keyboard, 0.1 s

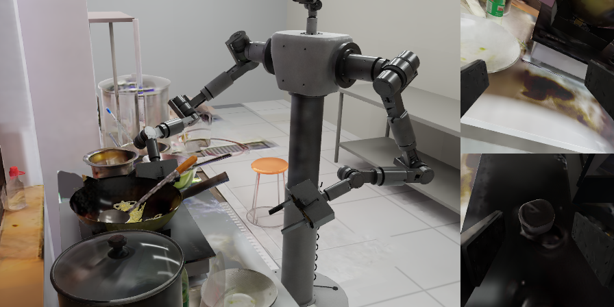R -257 816 1671, 25 70 -67, -94 1 -35, 56. L 167 780 1457, -89 37 -27, -41 -39 82, 81. Base. Head -15 48. Camera 969, 0 34 94, 100 0 0

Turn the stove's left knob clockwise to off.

R> d3 f7 s6 x4 L> x2
